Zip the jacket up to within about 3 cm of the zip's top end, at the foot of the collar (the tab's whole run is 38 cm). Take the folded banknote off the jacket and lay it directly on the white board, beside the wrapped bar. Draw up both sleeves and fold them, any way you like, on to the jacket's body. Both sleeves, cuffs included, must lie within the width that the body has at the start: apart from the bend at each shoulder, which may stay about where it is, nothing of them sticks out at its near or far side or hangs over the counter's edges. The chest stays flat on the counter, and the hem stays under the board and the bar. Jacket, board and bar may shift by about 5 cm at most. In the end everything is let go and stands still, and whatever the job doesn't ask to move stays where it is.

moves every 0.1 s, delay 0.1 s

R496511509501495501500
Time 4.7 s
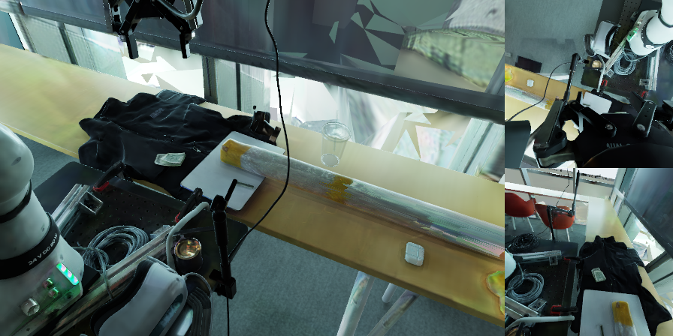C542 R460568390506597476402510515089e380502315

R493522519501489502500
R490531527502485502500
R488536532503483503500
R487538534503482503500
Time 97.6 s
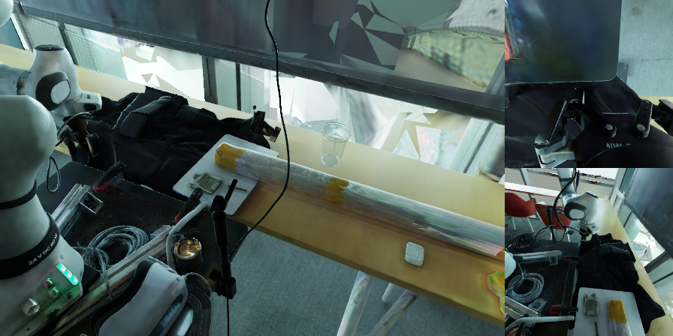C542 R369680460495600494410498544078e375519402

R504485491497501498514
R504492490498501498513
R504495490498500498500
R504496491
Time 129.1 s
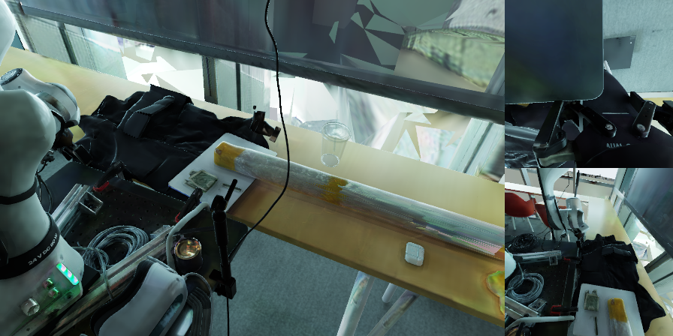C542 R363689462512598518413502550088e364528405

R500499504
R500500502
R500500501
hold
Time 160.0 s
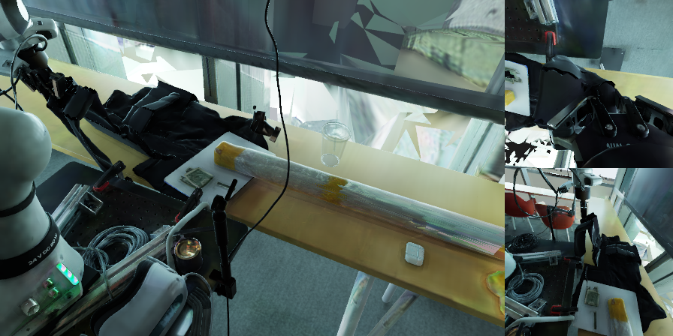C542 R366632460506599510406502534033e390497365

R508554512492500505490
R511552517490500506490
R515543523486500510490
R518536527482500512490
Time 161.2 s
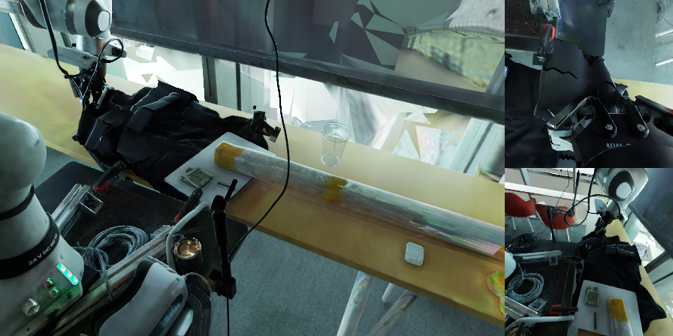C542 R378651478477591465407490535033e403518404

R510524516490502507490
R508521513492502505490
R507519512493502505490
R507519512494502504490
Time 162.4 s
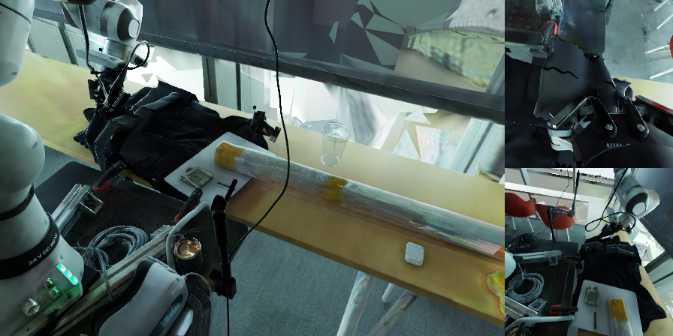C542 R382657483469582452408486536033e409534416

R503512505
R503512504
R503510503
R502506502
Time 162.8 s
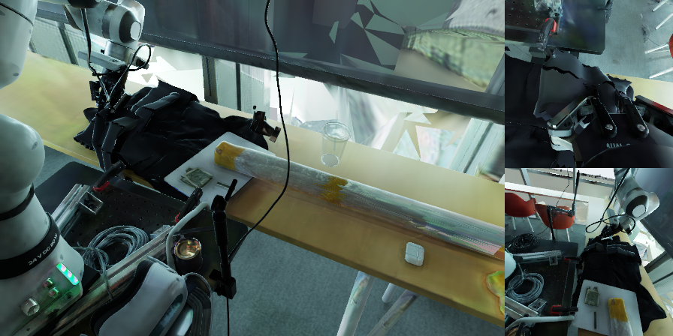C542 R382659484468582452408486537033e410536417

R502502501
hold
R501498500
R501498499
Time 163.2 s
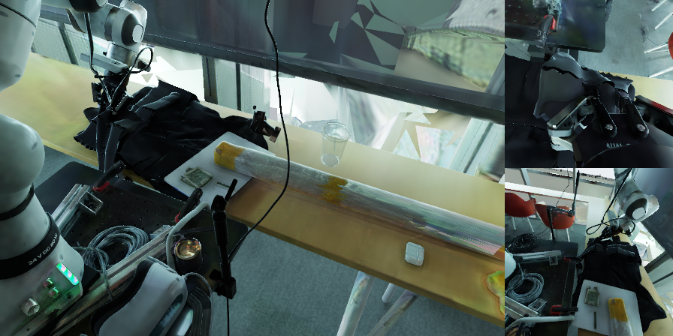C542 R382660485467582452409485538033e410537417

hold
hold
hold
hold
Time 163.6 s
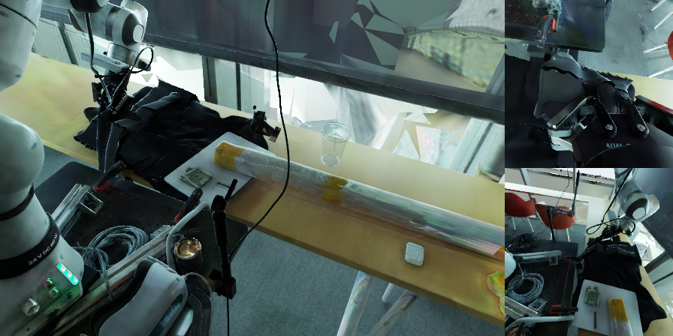C542 R382660485467582453409485538034e410537417

hold
hold
hold
R500499498500500499524
R500499498500500499524
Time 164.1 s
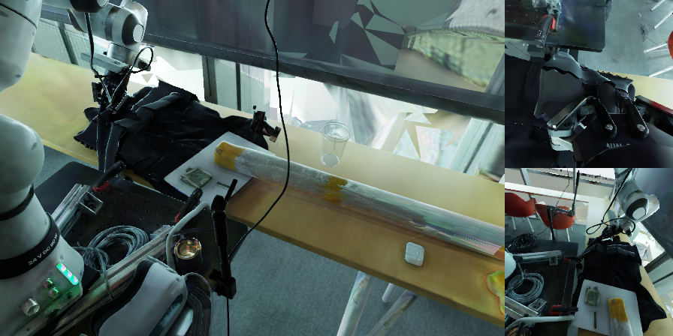C542 R382660485467582453409485538034e410537417

R500499498500500500524
R500499498499500500518
R501500496499500500510
R502501496
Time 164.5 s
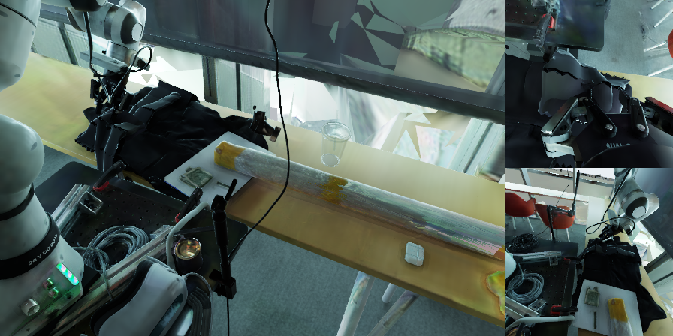C542 R382659486467582454409485538058e410537417

R502501496
R502501497
R501500498
hold
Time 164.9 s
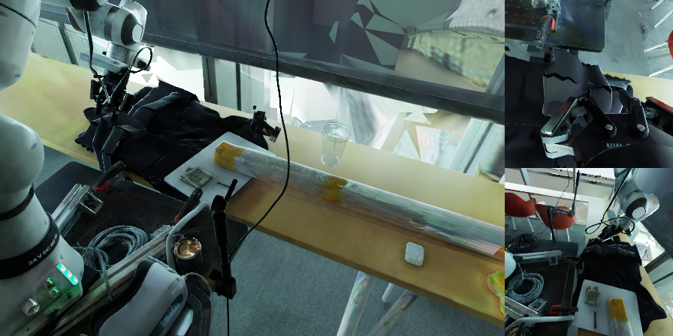C542 R382660485467582453409485538058e411537417

hold
hold
hold
R507483508
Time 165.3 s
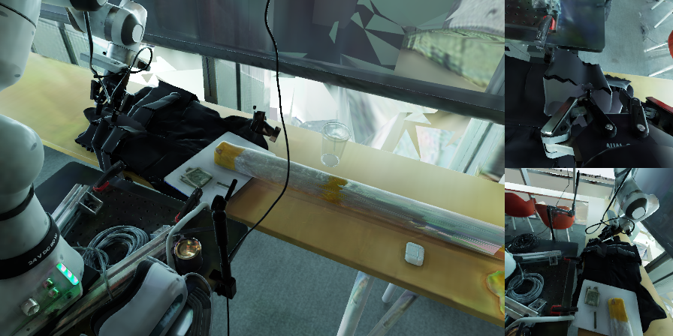C542 R382660485467582453409485538058e411536417

R514467517
R518465510505502495500
R519470500511503491500
R517481484514505487500
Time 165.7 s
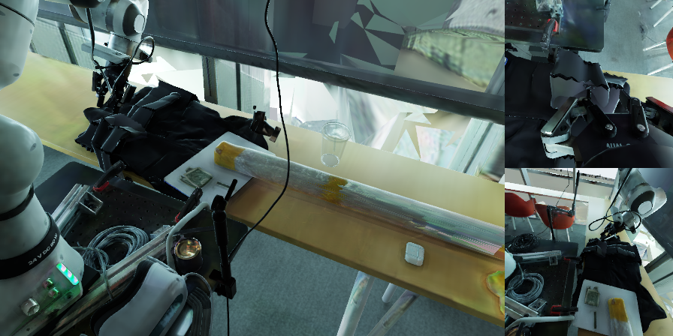C542 R385653488468584456409486539058e411533415

R516490471517505484500
R516493462518505482500
R516494458519506482500
R518495453519506482495
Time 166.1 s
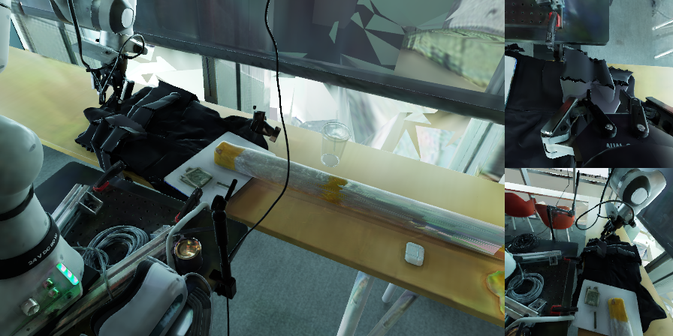C542 R389650482479594473410492543058e407518402

R519497452518505484495
R516497459514503487500
R513498465512502490500
R511499473510502492500
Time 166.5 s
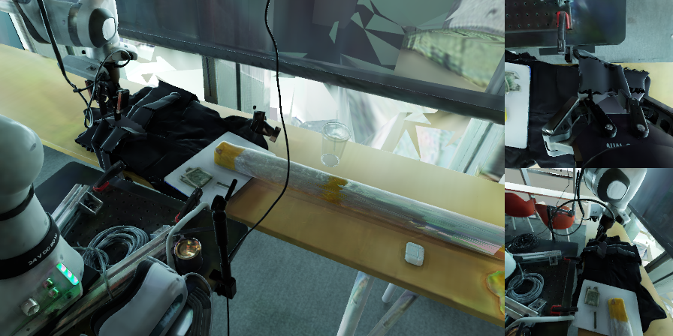C542 R394650470491599488411497546053e403507390

R509500479509501494500
R507501484507501495500
R505500488506501495500
R504499492505500496500
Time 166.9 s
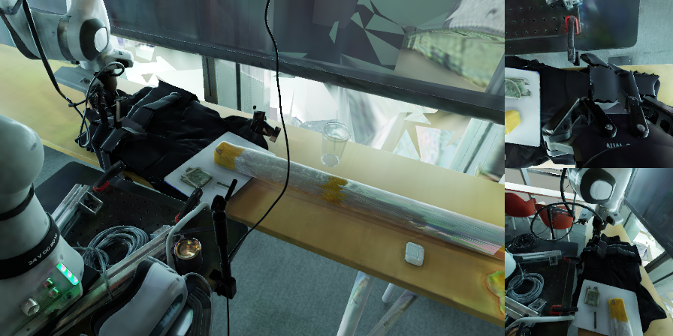C542 R397651462495600494412499548053e401503384

R503499495505500496500
R502499497505500497500
R502499497505500497500
R502499498504500497500
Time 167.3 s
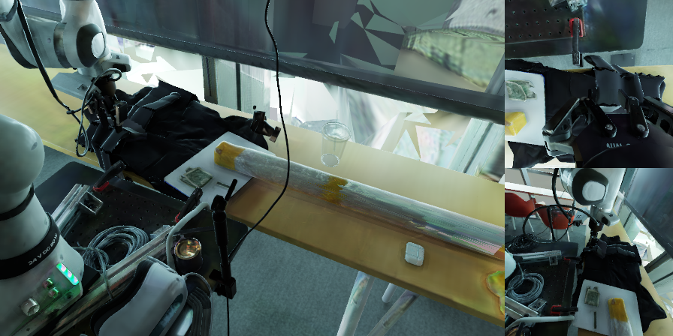C542 R398652459498600497412499548053e400502381

R501498500503500498500
R500497504503500498500
R499496506503499499500
R499497507
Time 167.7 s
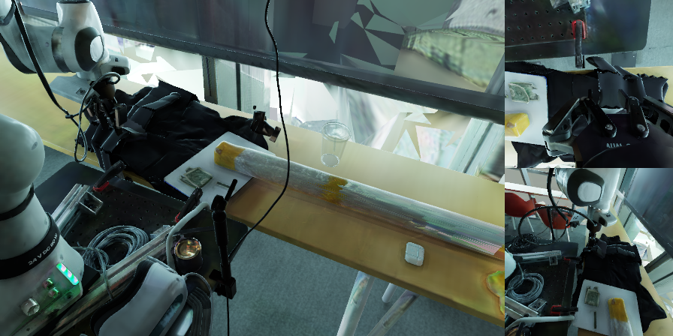C542 R398652458499600498413500549053e400501380

R499497507
R499497507
R499498506
R499499505
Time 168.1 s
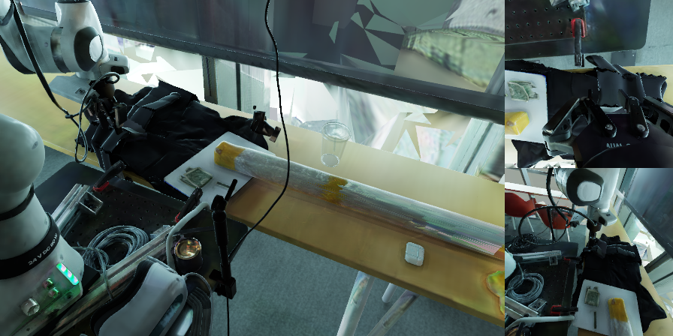C542 R398652459499600500412499548053e400501380

R500499503
R500500502
hold
hold
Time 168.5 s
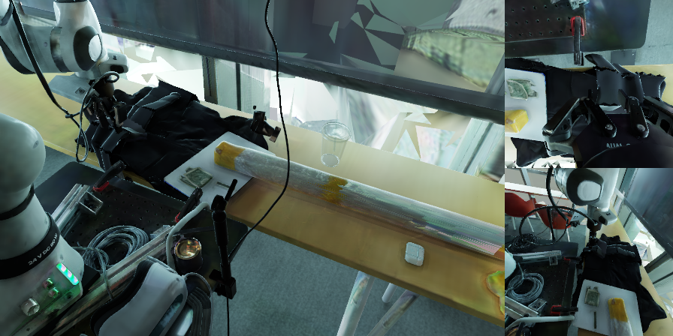C542 R398651459500600501412499548053e399501380

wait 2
R500511501
R500522501
R500530501
R499535500
R499534500
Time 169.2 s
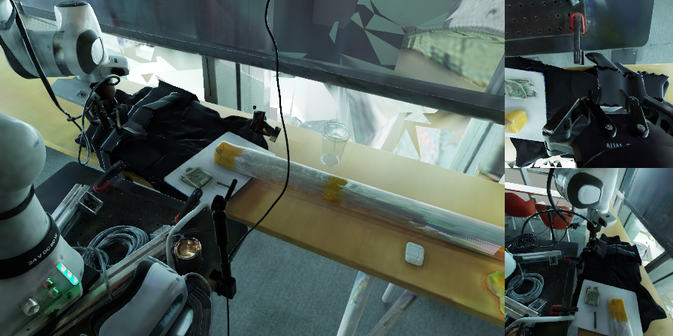C542 R398656459500600501412500548053e400503383

R498526501
R498521503
R498518504
R499516504
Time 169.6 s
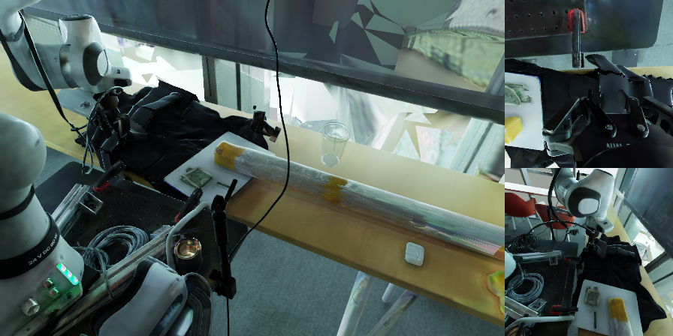C542 R398661459500600501412500548053e401505388

R499517503
R499517503
R499518502
R499516502
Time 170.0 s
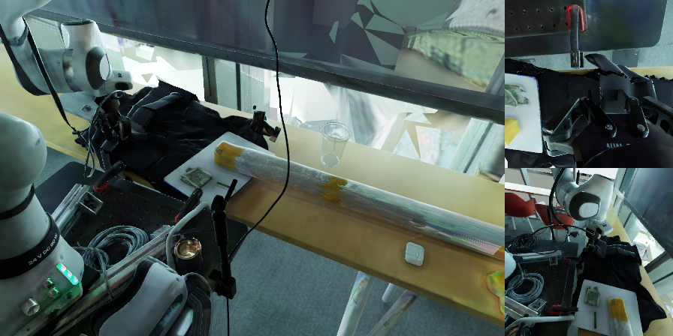C542 R398664459500600501412500548053e402507390

R499513502
R499510502
R499508503
R499507502
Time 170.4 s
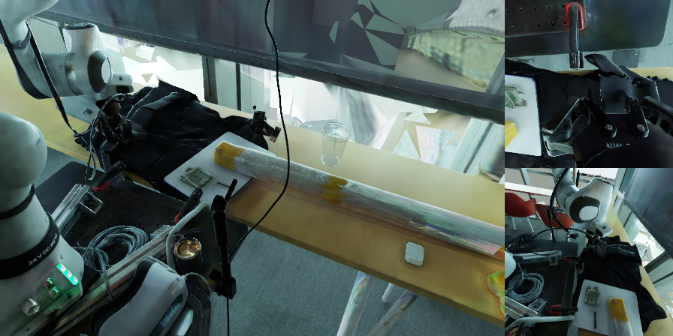C542 R398666459500600501412500548053e402508392

R499506502
R499505501
R500503501
hold
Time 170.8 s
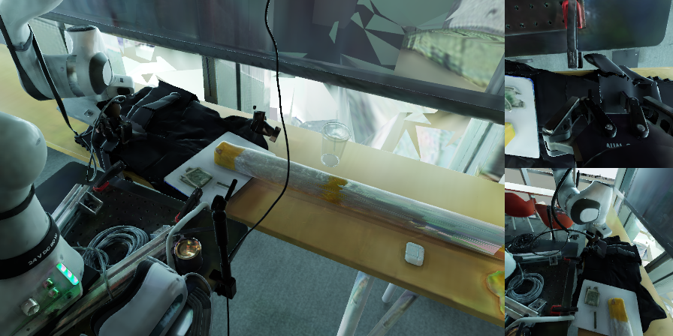C542 R398667459499600500412499548053e402509394

hold
hold
hold
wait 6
R500499499500500500460
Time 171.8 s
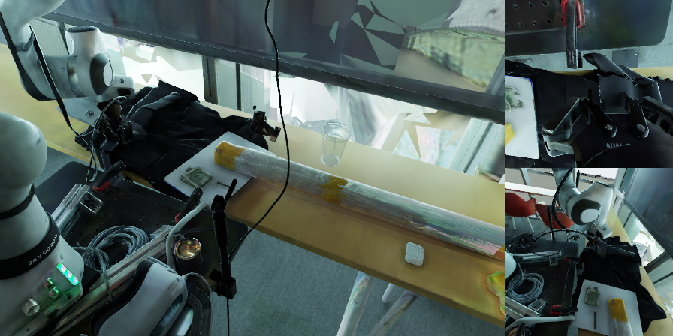C542 R398668460499600500412499548053e402509394

R500499499500500500460
R500499499500500500460
R500499499500500500460
R501499498499500500467
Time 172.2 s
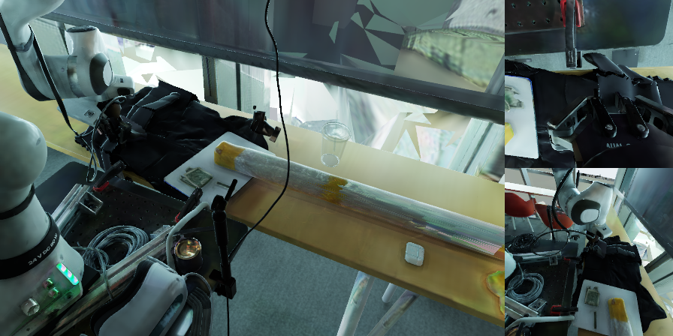C542 R398668460499600501412499548030e402509394

R501499498499500500473
R501499498499500500473
R501499498499500500473
R501499498
R501499498
R501499498
R501499498
R501499498
R501499498
R501500498
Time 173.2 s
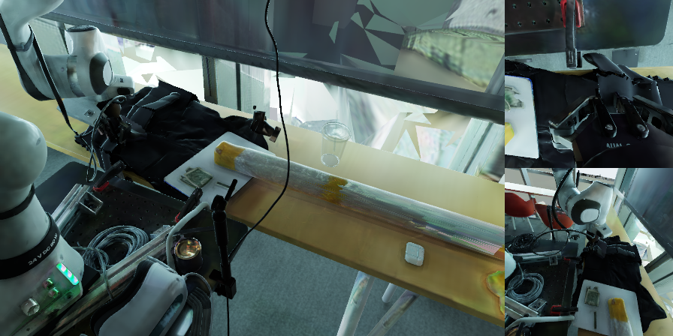C542 R398667460500600501412499548027e402509394

R501500498
hold
hold
R503486502
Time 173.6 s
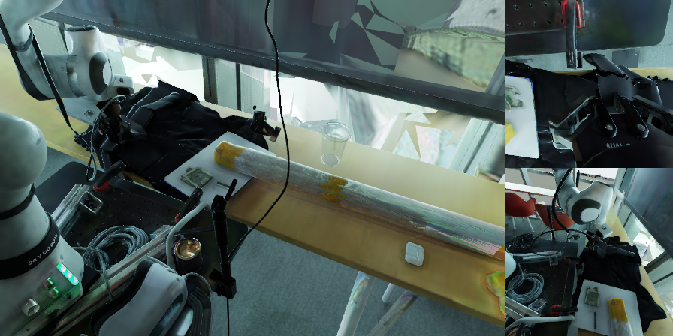C542 R398667460500600500412500548027e402509393

R505471506
R509461513
R512455518
R517462526498500502490
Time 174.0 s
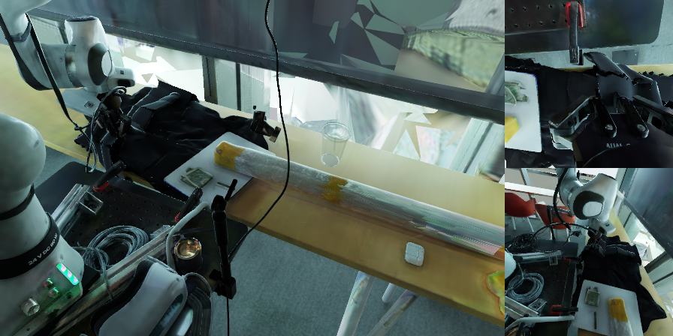C542 R399661462500600499412500548027e403507390

R521470531495500504490
R519483528495500504490
R523493532495499505490
R524502535494499505490
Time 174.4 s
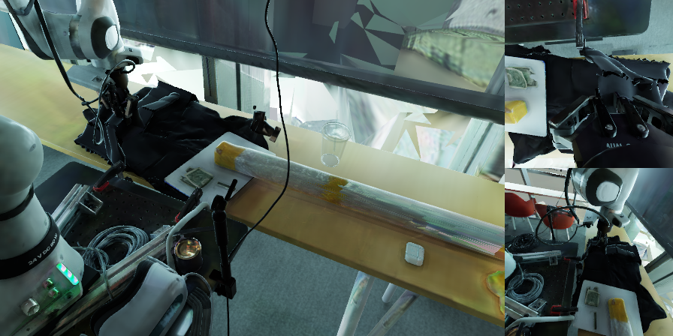C542 R406649469497600495412500547027e404505387

R518508530495499505490
R520517533496499505490
R521524533496499505490
R518523528497499504490
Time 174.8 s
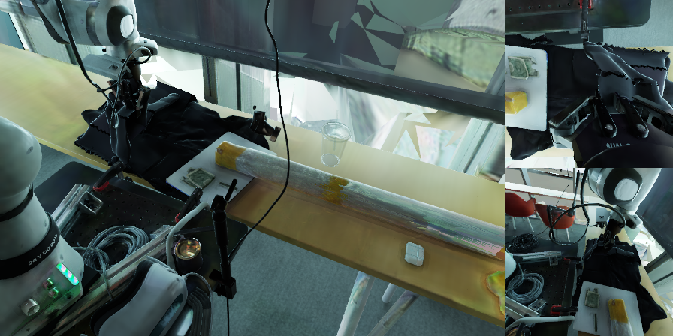C542 R412649476494599490411499546027e408508391

R518525528497498504490
R516525525497498503490
R516525524498498503490
R514522521499498502490
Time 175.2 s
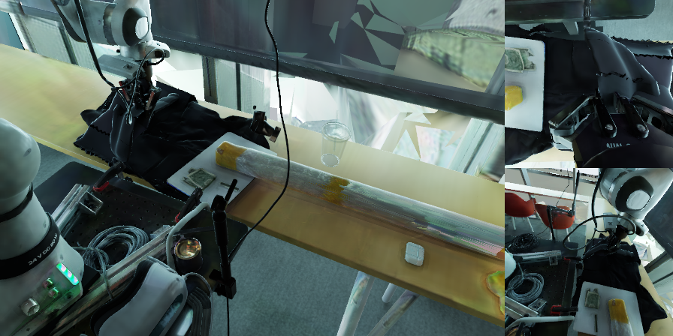C542 R415653480491599486411498545027e411513397

R512522518499498502490
R510521515
R509521513
R509520513500498501490
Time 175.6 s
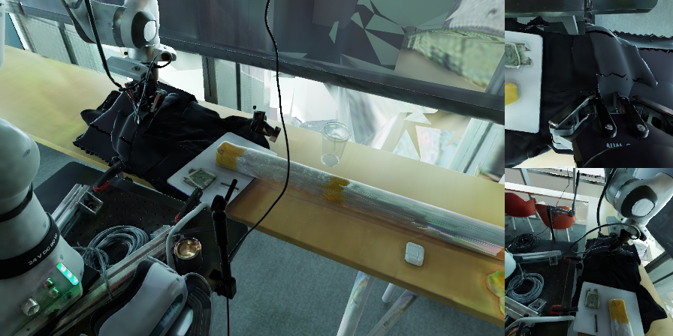C542 R417657483489598484411497545027e414517401

R509520513
R510520513500498501490
R510519512
R509516511
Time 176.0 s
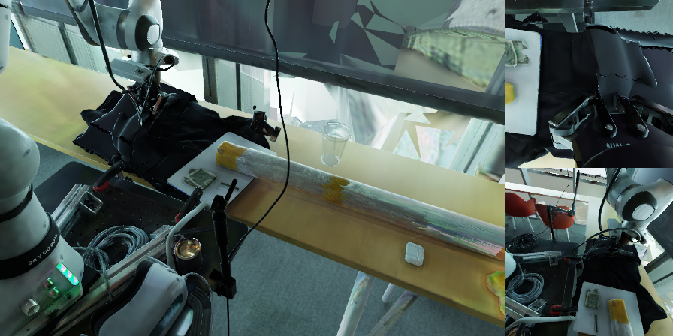C542 R418659483488598482411497545027e415519403

R508514510
R508512510
R508511509
R508511509
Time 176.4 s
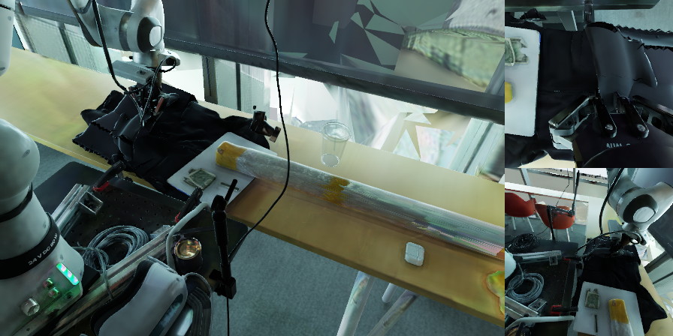C542 R418660484487598482411496545027e416521404

R507510508
R505508506
R503506505
R501503503
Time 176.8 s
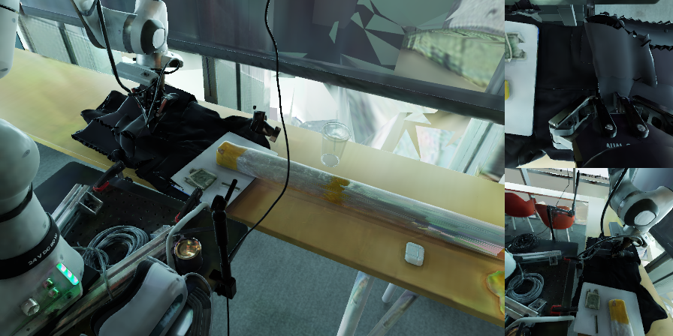C542 R419662485487598482410496544027e416522405

hold
hold
R499498499
R499498499
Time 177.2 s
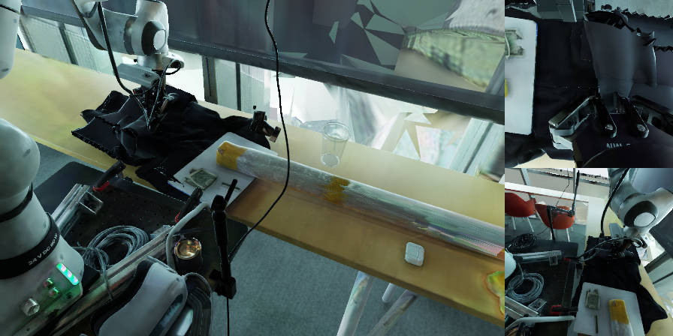C542 R420663486487598483410496543027e416523406

R499498499
R499498499
R499498499
R499498499
R499498498
R499498498
R499498498
R499498498
R499498498
R499499498
R499499498
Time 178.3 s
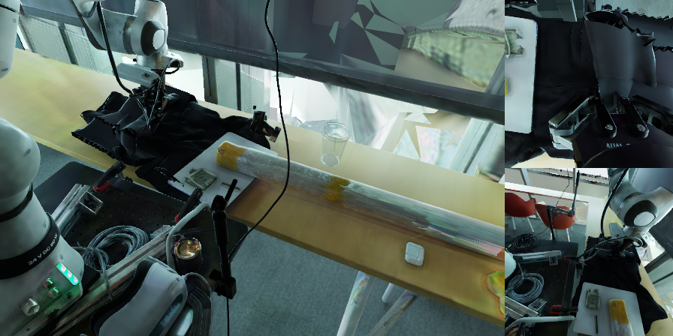C542 R420663486488598483410496543028e416523406

hold
hold
R500500499500501500525
R501501500500501500525
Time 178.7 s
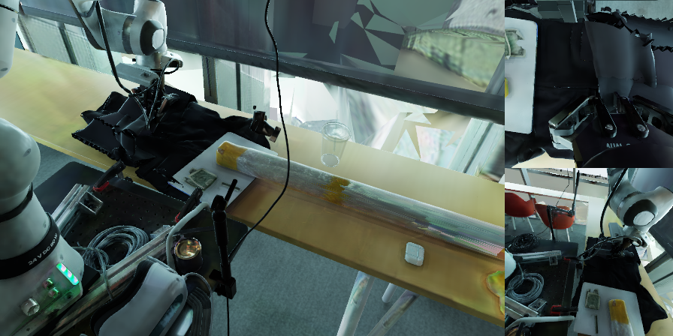C542 R419662486488598483410496543028e416522405

R501500500500501500525
R501500500500500500520
R499500501500500500511
R497500502
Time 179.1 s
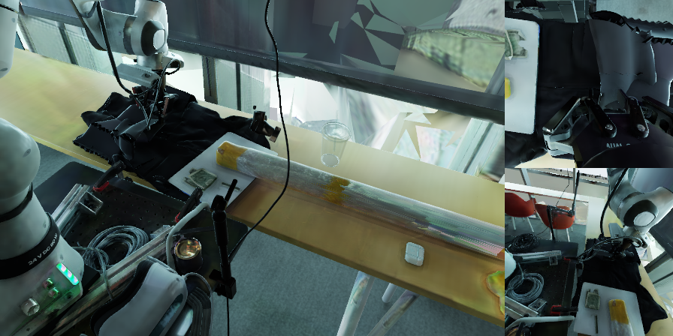C542 R421663485489598483410497544053e416522405

R495500502
R495500502
R495500502
R495500502
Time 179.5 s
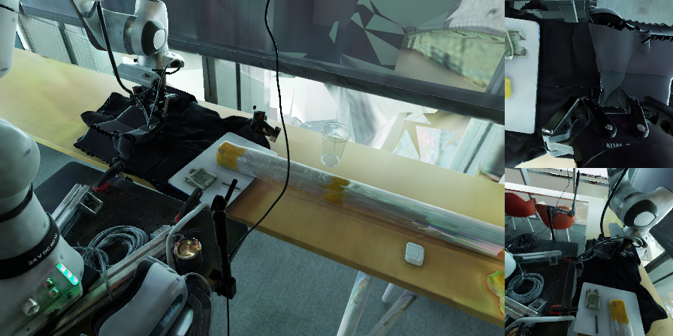C542 R421663486489598483410497544053e416522405

R496500502
R498500501
hold
R501483501
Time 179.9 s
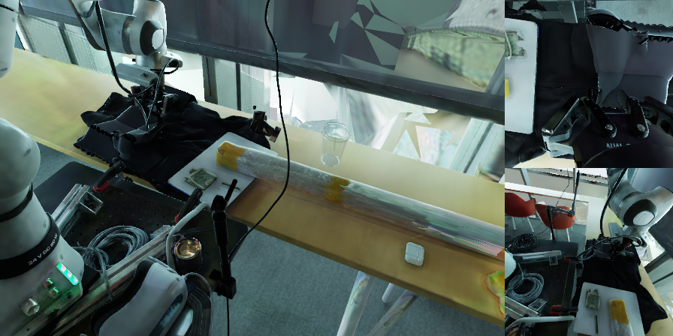C542 R420662486489598483410497543053e415522405

R502465500
R497465486501495501500
R491471471501492501500
R487483459501489502500
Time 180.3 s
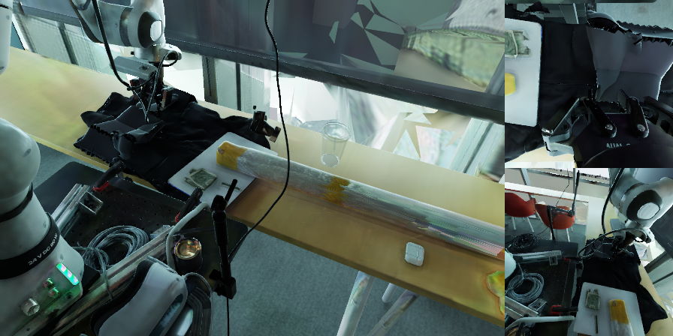C542 R419655486490598485409497541053e414518402

R490492463500491502500
R492497467501492502500
R494499472502493502500
R494499475503493502500
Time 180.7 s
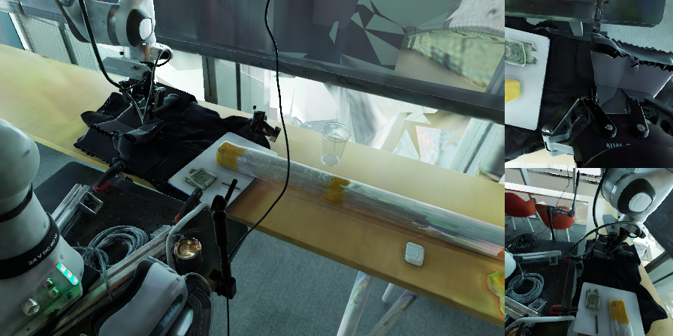C542 R416653476491598483406497534053e412513396

R495499478503493502500
R495498481502494502500
R496497484502495502500
R497497487502496502500
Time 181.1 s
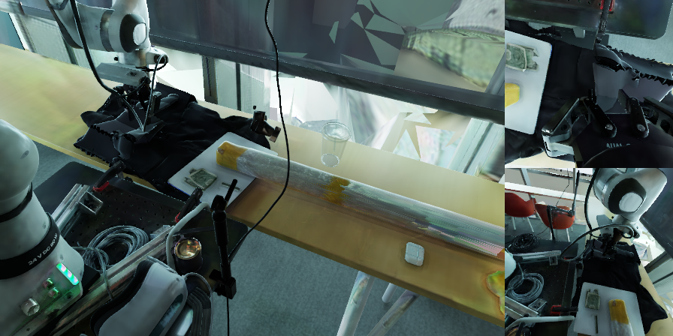C542 R414654471491598484405496530053e411510393

R497497489502496502500
R497498489502496502500
R497498490502496502500
R498498493502497502500
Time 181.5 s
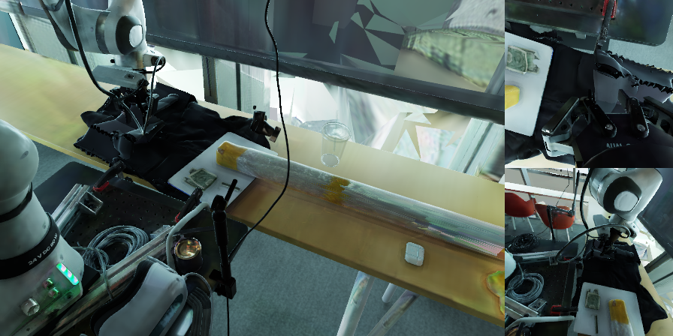C542 R413654467492598484404496527053e410509391

R500497496502498502500
R501497498502498502500
R501497499502499502500
R500498499
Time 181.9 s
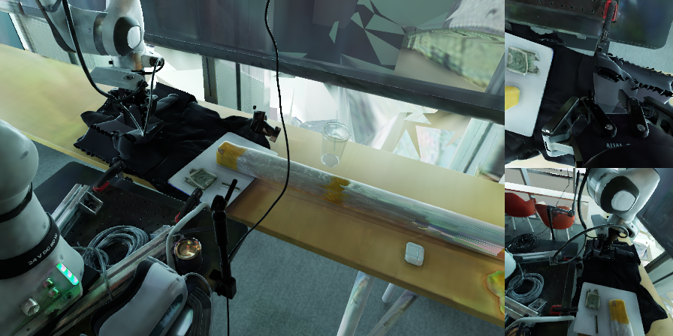C542 R413654467492598484404496526053e410508390

R500498499
hold
hold
hold
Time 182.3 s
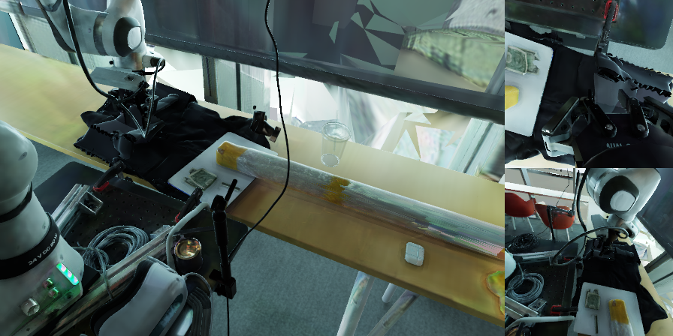C542 R413653466491598485403495525053e410508390

hold
hold
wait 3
R499510499
R498520498
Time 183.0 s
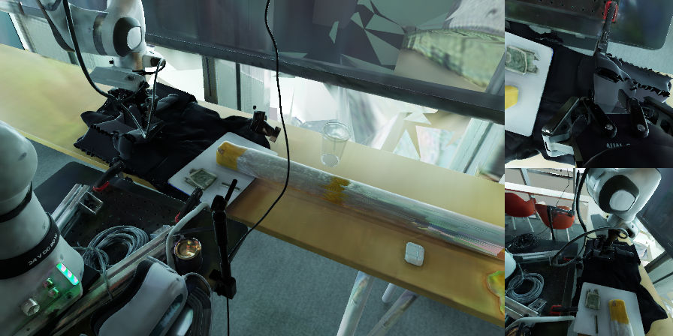C542 R413653466490599486403494525053e410508390

R498520498
R498525499
R499526500
R500527500
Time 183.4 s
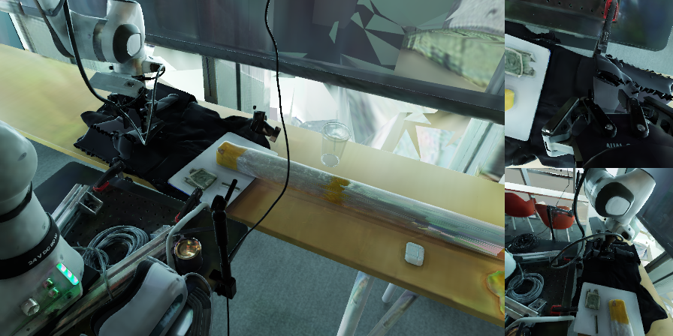C542 R412658465489599486403493525053e411509391

R501522501
R502521501
R503518502
R504518502
